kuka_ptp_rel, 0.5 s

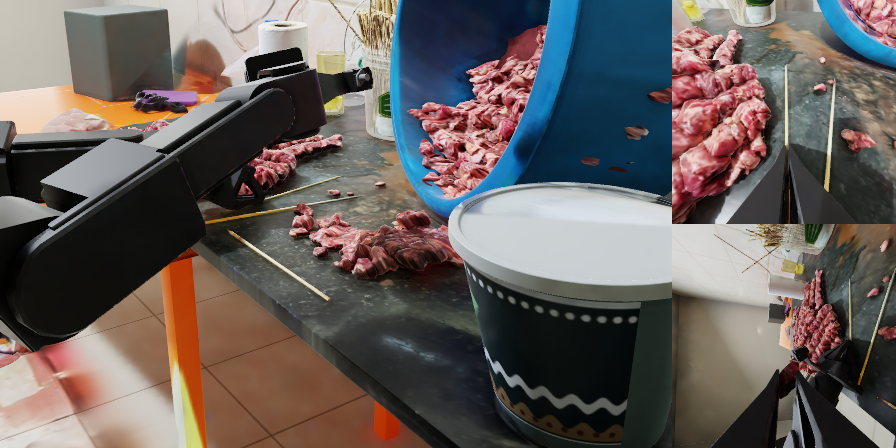R joints -27 -3 14 -80 -80 -14 58, 522 55 187, 36 92 -16, 10 -21 -97, 17. L joints 17 -3 -22 74 9 30 -32, 551 160 12, 83 14 -54, 17 -99 0, 3. Camera 69 -748 389, 52 76 -38, 82 -57 0

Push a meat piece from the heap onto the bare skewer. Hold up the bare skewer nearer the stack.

R: GRIP(2.2)
L: PTP_REL {A1 -0.70, A2 -3.25, A3 0.07, A4 6.69, A5 1.31, A6 -4.68, A7 -4.59}
L: GRIP(0.0)
